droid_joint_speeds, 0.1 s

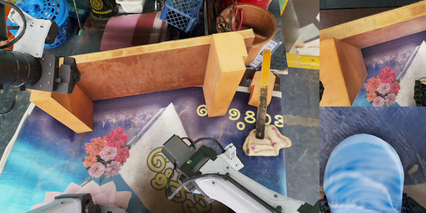R joints 53 88 43 -48 13 102, 157 -86 16, 14 -19 -97, -76 -65 1, 69. L joints 12 77 100 -85 5 11, 274 272 316, 47 1 -88, -2 -100 -2, 94. Camera 49 -32 738, 38 16 -91, 17 -98 -10

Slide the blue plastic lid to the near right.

[0.02, -0.03, -0.01, 0.01, 0.02, -0.01, 0.39, 0.00, 0.00, 0.00, 0.00, 0.00, 0.00, 0.00]
